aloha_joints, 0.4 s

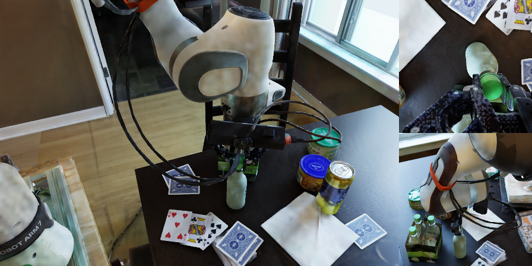R joints -2 8 -6 -145 1 154 -58, 453 -63 146, -1 0 -100, -77 64 0, 25. Camera 162 -404 625, 37 66 -65, 85 -52 -4
[-0.027, 0.134, -0.107, -2.539, 0.025, 2.683, -1.016, 0.29]

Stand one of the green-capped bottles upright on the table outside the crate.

[-0.016, 0.134, -0.112, -2.540, 0.027, 2.685, -1.017, 0.00]
